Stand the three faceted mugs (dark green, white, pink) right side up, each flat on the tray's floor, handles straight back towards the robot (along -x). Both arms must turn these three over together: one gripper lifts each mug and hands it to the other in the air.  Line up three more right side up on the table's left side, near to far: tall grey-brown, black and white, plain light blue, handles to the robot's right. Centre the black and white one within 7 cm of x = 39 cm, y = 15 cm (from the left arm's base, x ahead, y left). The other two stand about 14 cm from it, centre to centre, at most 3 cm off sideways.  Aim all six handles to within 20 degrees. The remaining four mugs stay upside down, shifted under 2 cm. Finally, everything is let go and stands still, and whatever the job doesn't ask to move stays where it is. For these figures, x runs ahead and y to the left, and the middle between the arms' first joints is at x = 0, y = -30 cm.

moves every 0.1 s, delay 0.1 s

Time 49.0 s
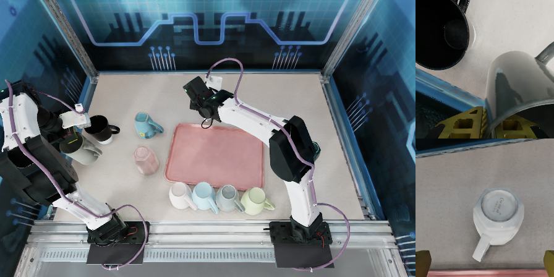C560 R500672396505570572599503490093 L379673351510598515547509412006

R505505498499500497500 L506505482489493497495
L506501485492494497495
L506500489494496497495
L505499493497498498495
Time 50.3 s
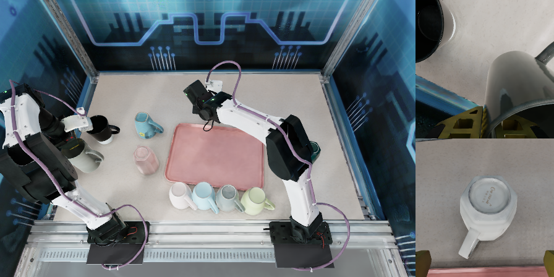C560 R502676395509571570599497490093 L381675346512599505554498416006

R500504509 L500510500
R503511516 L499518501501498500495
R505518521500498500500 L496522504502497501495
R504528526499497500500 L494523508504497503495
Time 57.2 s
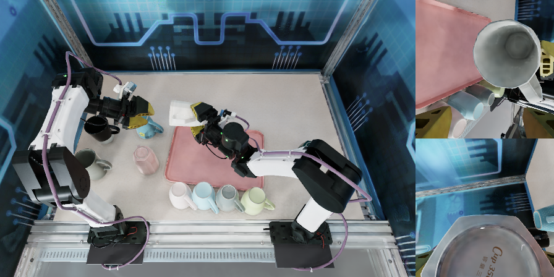C560 R486655367431496572487599493076 L451650354584554510554416501060

R510448487510502523490 L514464498504498490500
R511452488509502521490 L512466498505498491500
R510456488508502520490 L511467497505499491500
R510460487507501519490 L511466497506499491500
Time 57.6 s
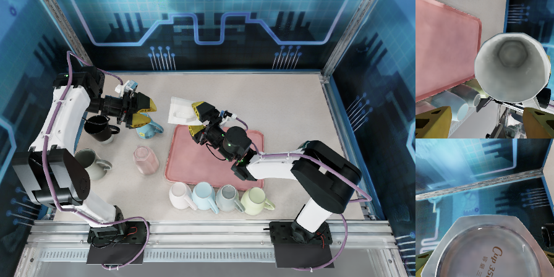C560 R486651365432487572476597496076 L454646354587549511548413508060

R510462487507501519490 L511467497506499491500
R510465488507501517490 L509469496507500492500
R510466490507501515490 L508472495507501494500
R510466492507502513490 L506475495508501495500
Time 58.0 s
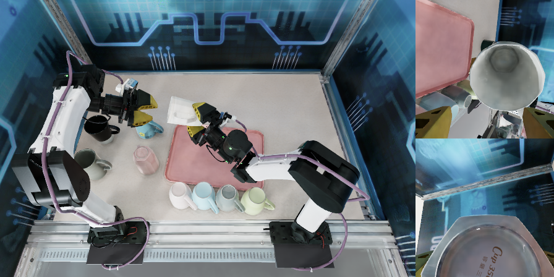C560 R486650363432482571470595496076 L455644355589545512544411511060

R510466492506502513490 L506476495508501496500
R509467492506502512490 L505476495509501496500
R509468492506501512490 L505476495509502496500
R509469493506501511490 L505479495508502497500
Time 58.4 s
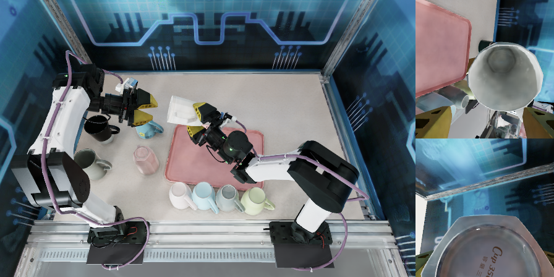C560 R486649363433480572468595497076 L456642354589543512542410510060

R508472495506501509490 L503486498505501498500
R507475495505501507490 L502495499
R505480495504500505490
R504485496503500504490
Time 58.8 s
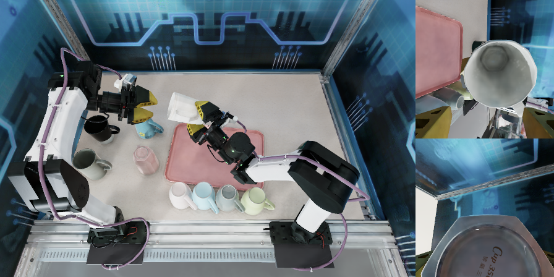C560 R487644362436473572462592500076 L457637353590540514540408505060

R501494499
R499502500
R498506501
R498506501
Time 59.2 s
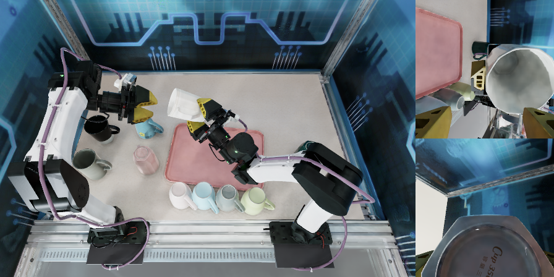C560 R488640361437468571458591503076 L457637354591540514540408504060

R498506501
R498506501
R498506501
R498506501
R498506501
R498506501
R498506501 L504503501
R498506501 L510505501500501501500
R498505501 L519509502
R499505501 L523512503500501503500
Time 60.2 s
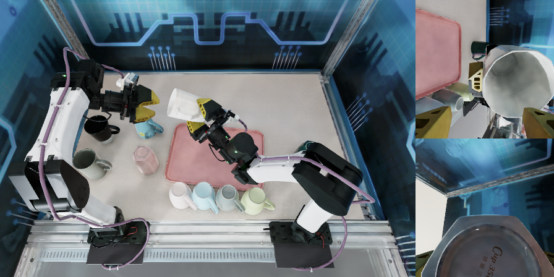C560 R488640361437469571458591503076 L459637354591540513540408503060

R499504501 L516511505500499503500
R499503501 L512510508501498503500
R500503501 L509512509501497503500
R500502501 L510514507500497504500
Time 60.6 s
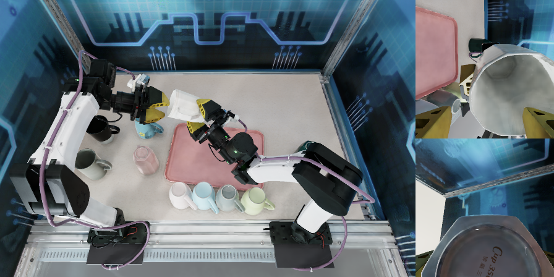C560 R488641361437470571459591502076 L466639354591539510539408502060

R500502501 L507511506500497504500
R500502501 L504510507501497503500
R500502501 L503510507501497503500
L505511505501497503500
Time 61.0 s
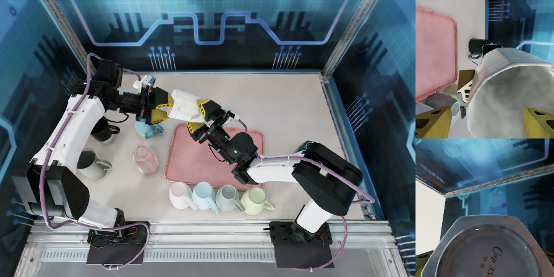C560 R488641361437470571459591502076 L470640355591540510540408503060

L504510505501497503500
L504509505501497503500
L504509506502497503500
L502509505502497503500
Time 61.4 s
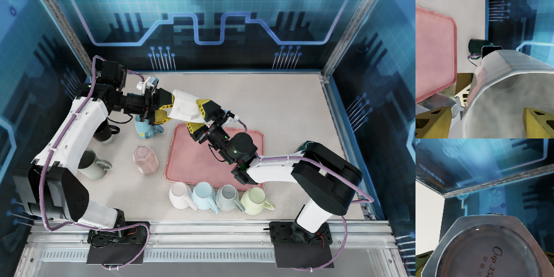C560 R488641361437470571459591502076 L472642355591540510540408503060

L501508504502498503500
L499506504502498503500
L498506504502498503500
L498506504501498503500
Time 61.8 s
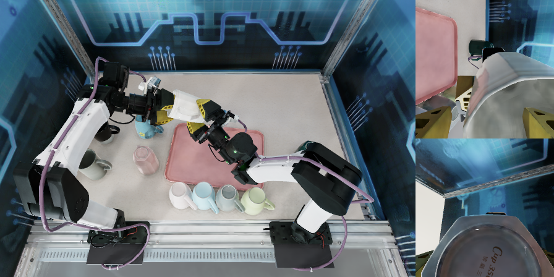C560 R488641361437470572459591502076 L473642355591540510540408503060

L498506504501498503460
L498505503501498503460
L498504502501499502460
L499503501500499501480
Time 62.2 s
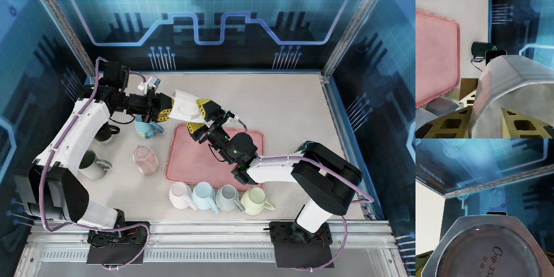C560 R488641361437470572459591502076 L472644356590542512542409504014

L500498500501500499493
L501498499502501499493
L501497500503502499494
L501496500503502499494
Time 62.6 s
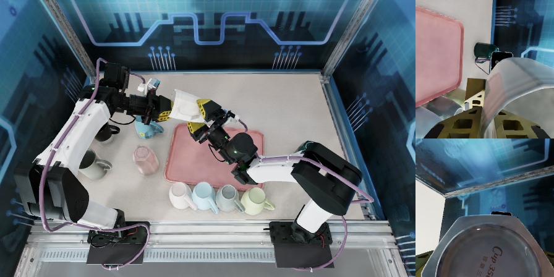C560 R488641361437470572460591503076 L472645356589543513543410507007

L501496500503502499494
L501496500503502499494
L501497500503502499494
L501497500503502499494
L501497500503501499494
L501497500503501499494
L501497500503501499494
L501497500503501499494
L501497500503501499494
L501497500503501499494
L501497500503501499494
L501497500503501499494
R499500500499499500518 L501497500503501499494
R499500500499499500518 L501497500503501499494
R499500500500499499514 L501497500501501499495
R499501500502501497500 L500498498494499499495
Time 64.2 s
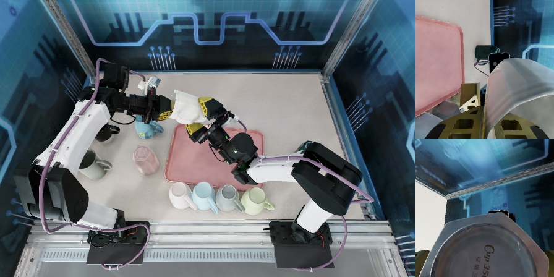C560 R488641361437470571456590500093 L472644357589542514543410495006

R499501500502501496500 L500500497491498499495
R499501500502501496500 L500500497491498499495
R504503496502502496500 L495498502491498499495
R508504491502501497500 L491496506491498499495
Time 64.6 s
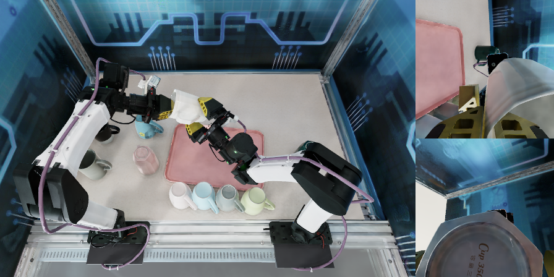C560 R488641361437470571457590500093 L472644357589542514543410496006

R516508483501501497500 L483492516493498500495
R524512475 L477493526495499500495
R528514470500501496500 L476501529497501505495
R530510468500502495500 L480511524498504511495
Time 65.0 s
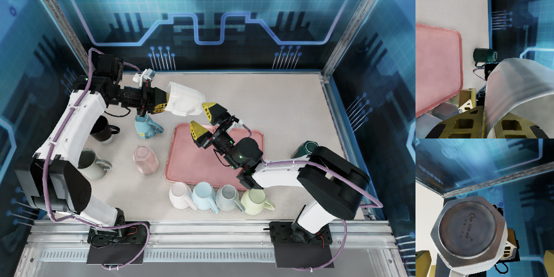C560 R492645357435473571460592499093 L468640362589543515543410498006

R534508471498503491500 L488523513499507517495
R536511475495504485500 L491532506499507523495
R535523483491506478500 L492539501499507526495
R533538489488507472500 L493541500499508528495
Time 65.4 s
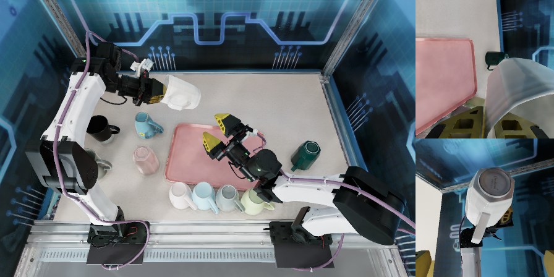C560 R502642347433475570465594500093 L465641369584552513553416489006

R531552495485507467500 L495542500499509528495
R532561498483508465500 L494541501499508529495
R535562500483508464500 L494541501499508529495
R536557500484508464500 L494539501499507530495
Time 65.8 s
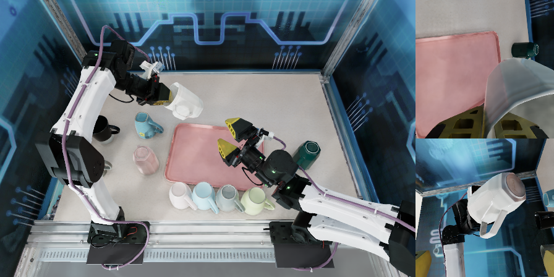C560 R512645342433495574485599493093 L466648369572569509569431478006

R538548500485507466500 L494538501500507529495
R538538499486506467500 L493538501500507530495
R540534498486506468500 L490539501500506530495
R540534495486505469500 L487539502500506530495
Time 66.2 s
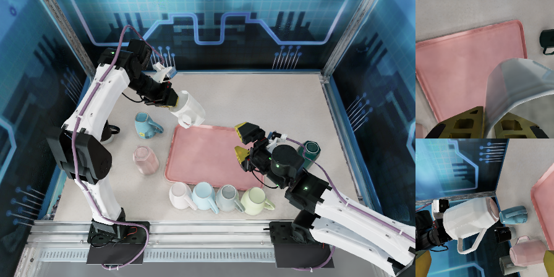C560 R523653343441522578512598482093 L469654369557582507579448467006

R541534493485504469500 L484540501500506530495
R542532492485503470500 L483539502500507530495
R543528491485503470500 L488537500500507531495
R544526490485502471500 L493535498500507531495
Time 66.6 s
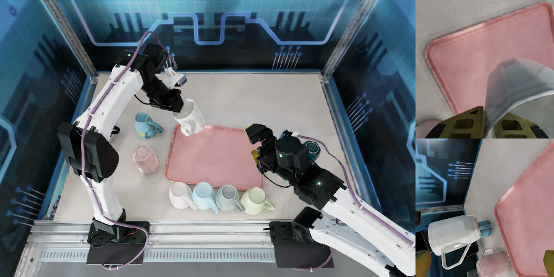C560 R535657342454545577535588469093 L470661369540591507584466458006

R544525489485502471500 L502529495500505528495
R545525489484502471500 L507522494500502525495
R545525488484502471500 L510517495500499521495
R546525488483502471500 L510514495500496519495
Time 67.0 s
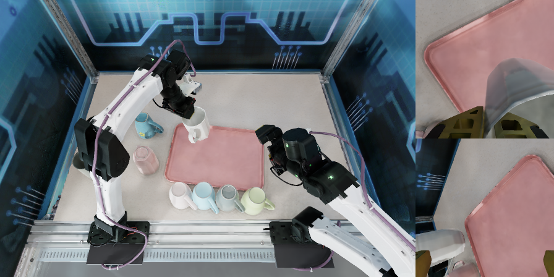C560 R547659341470562573553574459093 L478665368526596507583481448006

R548524488483502471500 L508514494499494518495
R550521489483502471500 L508515493499493517495
R552519490484502470500 L507516492499492516495
R553518490484502470500 L507517491499492516495
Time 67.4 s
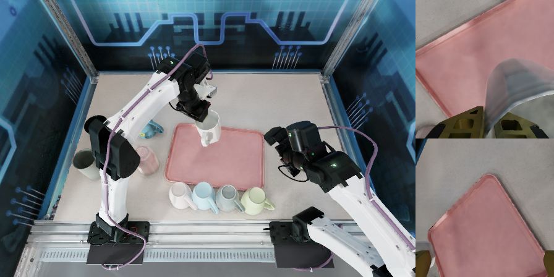C560 R558663340487577563566554448093 L489665364522597509583486446006

R553518492484502470500 L506519492499491515495
R550517493485502472500 L504519495500492515495
R541513494488501476500 L497519498500492514495
R536509495490501479500 L492520502501492514495
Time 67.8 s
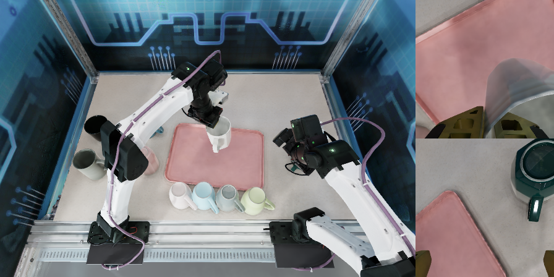C560 R570668341507585552574530440093 L497667359520598508584487447006

R532507497491501481500 L488521504501492513495
R530507498491502483500 L487522506501493513495
R528506497492502484500 L487524506501494513495
R524504496493502486500 L487524506502495513495
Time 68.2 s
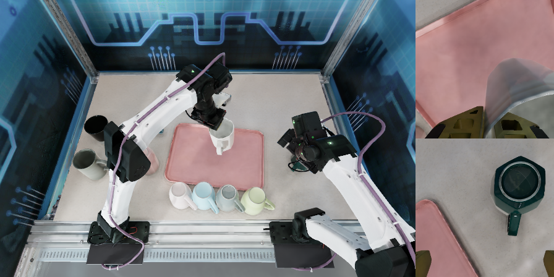C560 R576670342517587546577517439093 L499667358519598508585487449006

R522503496494502488500 L486526507502495513495
R521504497494502488500 L486525508502495513495
R521504497494502489500 L486523510503495512495
R521504498494502489500 L486522510503495511495
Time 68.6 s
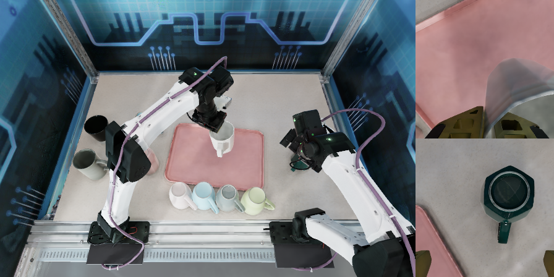C560 R580671343523587543578509438093 L499669357517598507586488450006

R519502498496502489500 L486523510503496512495
R516501498497502491500 L485520509503496512495
R513500498498502492500 L486516510503496511495
R512500498498502493500 L486516509503496511495
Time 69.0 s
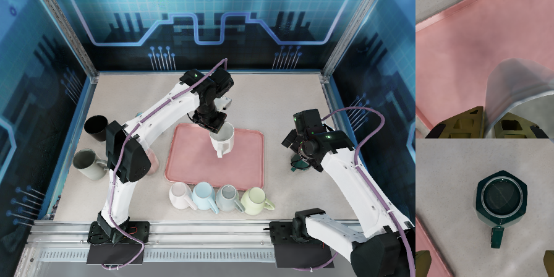C560 R581672343526588541579506438093 L499671357517598507586488450006

R512500498498502493500 L485516509503496511495
R511500498498502493500 L485516509503496511495
R510500498498502494500 L486516508502496511495
R507500498499501496500 L488514507502497509495
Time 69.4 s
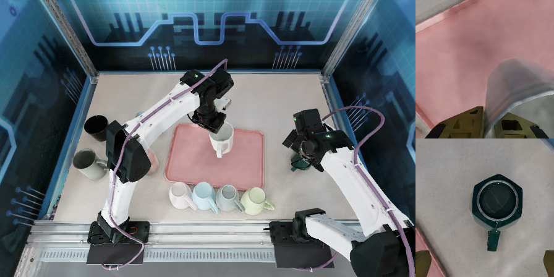C560 R583672343529587540578503438093 L498672358515599507587491451006

R504499498 L490510505502498507495
R502500497 L492504503502499505495
R501500498 L496499503
R500501497 L498498501
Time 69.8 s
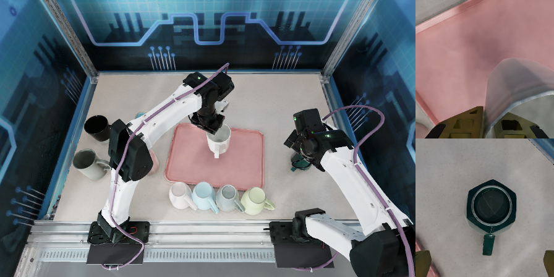C560 R584671343532586540578500437093 L496675359508599509588497453006

R500501498
R499501498
R499501498
R499501498
R499501498
R499500498
hold
L501498500
L501498500
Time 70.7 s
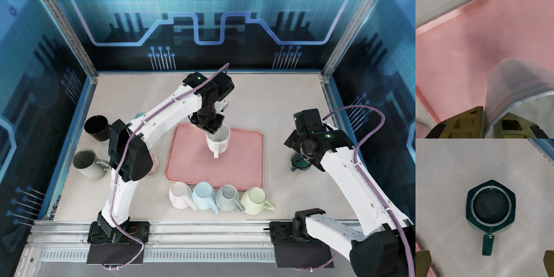C560 R584671343532586540578500437093 L495675360507599510588498453006

L501498500
L502498500
L502498500
hold
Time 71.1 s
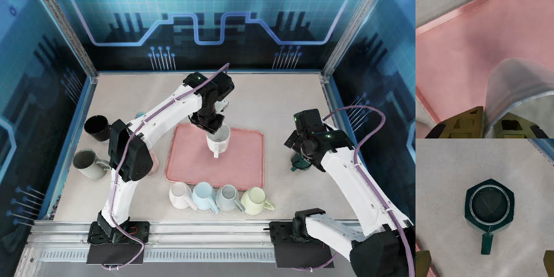C560 R584671342532586540578500437093 L496675360507599510588498453006

hold
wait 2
R502506502 L499506500499498500495
R504511504499501500500 L499511500499497500495
R508520509499503500500 L499520499499492500495
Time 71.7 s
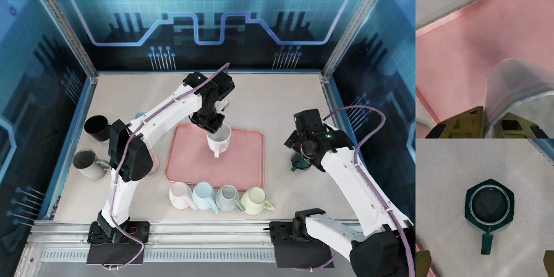C560 R584671342532586539578500437093 L496675360508599510588498453006

R511527515500505500500 L498529497499488501495
R512533521501505501500 L499531498500489500495
R512534524502503501500 L502525501502491498495
R511531525504501501500 L504518504504494497495
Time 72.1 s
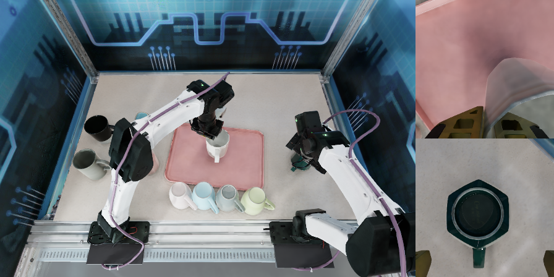C560 R589679343535587534573497432093 L495684357504600506592499460006

R509528524505499501500 L503513506505496497495
R506523522505498501500 L503509505505498497495
R505519521504498501500 L501507504504499498495
R504516519504498501500 L500505503504499498495
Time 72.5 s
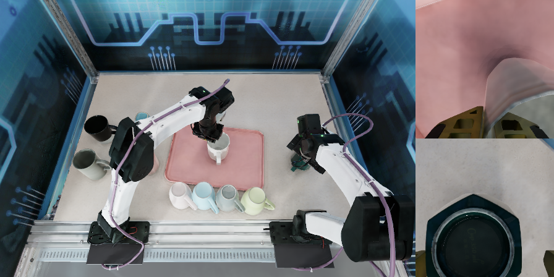C560 R592687347535587533572497431093 L495689358504600507593498463006

R503515516503498501500 L500506503504499498495
R502512511503498501500 L500506503503499498495
R500508509502498501500 L500505503503499499495
R500506508 L500505503503499499495
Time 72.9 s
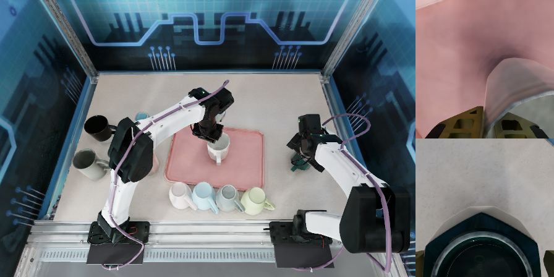C560 R593690349535587535572498431093 L495690358505600507593498463006

R499506507 L500505503503499499495
R500506506502499501460 L500505503503499499535
R500506506501499501460 L500505503503499499535
R500506504501499500477 L499504502502499499523
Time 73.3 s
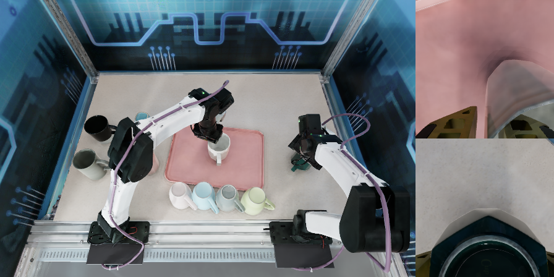C560 R593690350535587536573499432077 L496690358506599508593497464028

R500506504501500500477 L497499501
R500506503501500500477 L497496500
R500506502 L497495499
R499501500 L497492499
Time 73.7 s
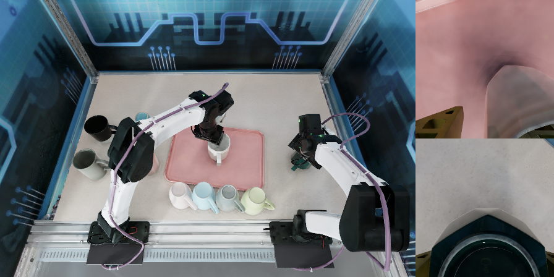C560 R593690351535586537574499432077 L496692359507599509593497464040

R498496499 L497490498
R498482498 L497488498
R498467498 L497485498
R498461498 L498484498
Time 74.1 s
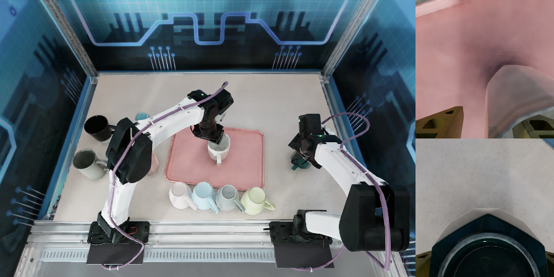C560 R593690351535586537574499433077 L496690359507599511593497464040

R497449502503501502490 L497480498
R494442502506501503490 L497479497
R493440501507501503490 L496479496
R484441502511502507490 L495475495
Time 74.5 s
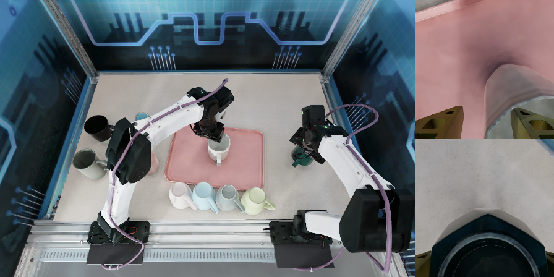C560 R592681352531588536575501433077 L497687359508599512593497464040

R476446502514502510490 L494471494
R466452503516501515490 L489463489498500500500
R461454505519500517490 L483458484497499499500
R472460505516501514490 L483467484496499500500
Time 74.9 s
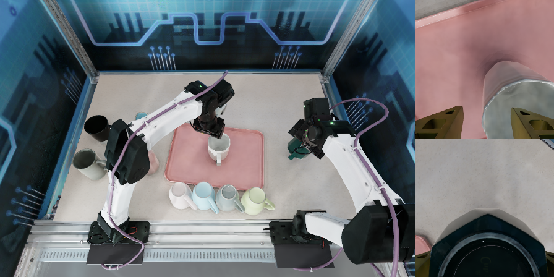C560 R585672353523587544574514434077 L496680359509599513593496464040

R470460507518502515490 L480472482494499497500
R467460511520502517490 L477479480492498494500
R459458515523501521490 L470482480490497490521
R456457518526501523490 L468482480488496487521
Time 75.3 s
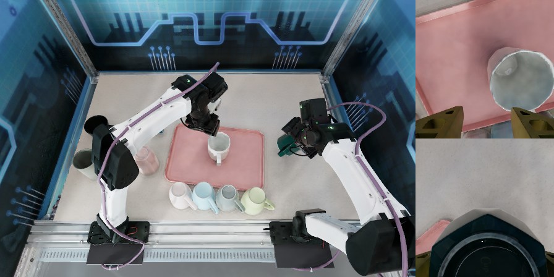C560 R577668354510585551571530436077 L491670355513598514594493466045

R456459519526501525490 L473481486488497484510
R455461519525501526490 L478481491489498481500
R454459520526501527490 L482481493489499480500
R453456521527500527490 L485481494489500479500
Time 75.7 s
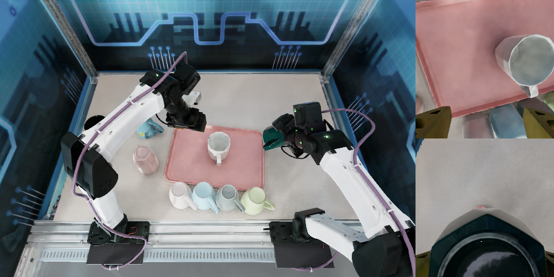C560 R565666356494578563563552442077 L480663354526596510594477476060

R453452521528500528490 L489480495489501478500
R454447521528500530490 L491480493489501477500
R453444521529500531490 L493481492489501477500
R453440520529500532490 L495480490490501477500
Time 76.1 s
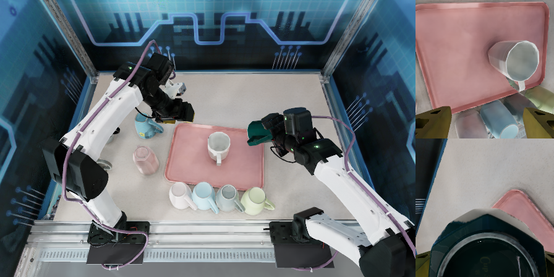C560 R553666358480567571551570449077 L473657356543590508590459483060

R452438518529499532490 L497479490491502477500
R452434517530499533490 L497478491491501477500
R465436515526499527490 L501483490492503482500
R465436513525499528490 L502484491492503482500
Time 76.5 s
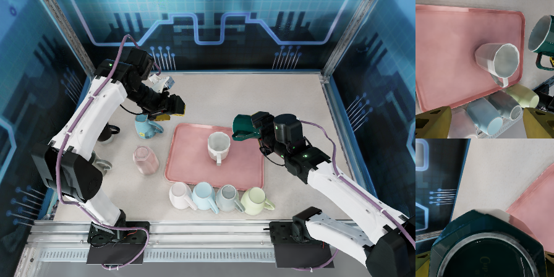C560 R540665360465551579535585460077 L469652358557582508582444488060

R463436512525499530490 L502482492492502480500
R457438509525498532490 L500478495492501478500
R455437507526498534490 L500477496492500477500
R458430507527500536490 L505476495492501477500
